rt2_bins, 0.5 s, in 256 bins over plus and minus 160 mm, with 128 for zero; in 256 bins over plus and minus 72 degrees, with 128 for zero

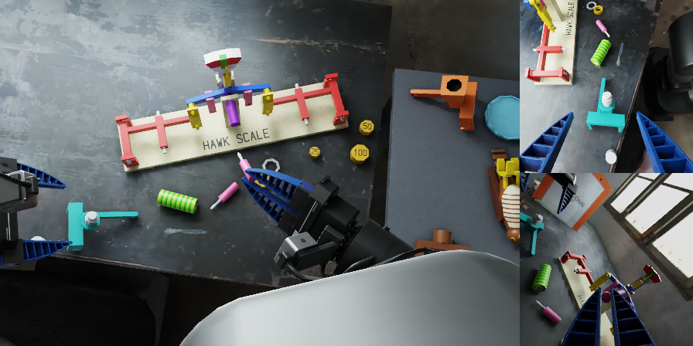R 332 -32 143, 75 66 -7, 49 -48 73, 11. L 350 252 117, -3 -62 -79, -100 2 2, 81. Camera 126 7 869, 28 -7 -96, -23 -97 0

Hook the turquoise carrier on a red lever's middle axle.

0 128 128 128 128 128 128 255 129 132 118 148 126 123 51
